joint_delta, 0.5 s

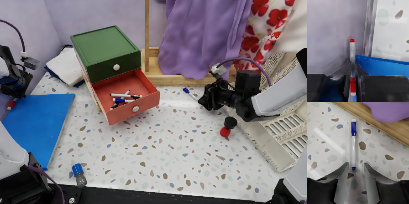R joints 10 108 37 43 -27 -14, 406 -157 30, 69 59 -43, 65 -76 0, 32. L joints 32 110 58 4 -7 40, 360 580 26, 50 45 -74, 5 -87 -49, 8. Camera -111 8 568, 66 4 -75, 8 -100 2

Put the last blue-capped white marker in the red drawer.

R512558512554506504501 L501511495513504505492
